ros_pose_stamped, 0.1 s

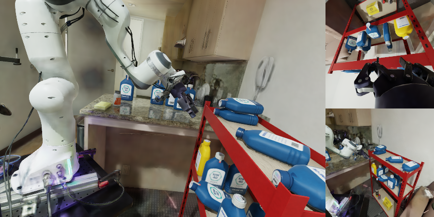R 463 -326 134, 26 -68 -68, 94 33 2, 73. Camera -196 -661 342, 75 61 -27, 66 -74 15
pose: {position: {x: 0.4630, y: -0.3257, z: 0.1340}, orientation: {x: 0.533, y: 0.746, z: -0.222, w: 0.332}}
gripper: {position: 0.0731}

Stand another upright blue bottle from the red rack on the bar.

pose: {position: {x: 0.4237, y: -0.3600, z: 0.1063}, orientation: {x: 0.567, y: 0.691, z: -0.286, w: 0.345}}
gripper: {position: 0.0734}
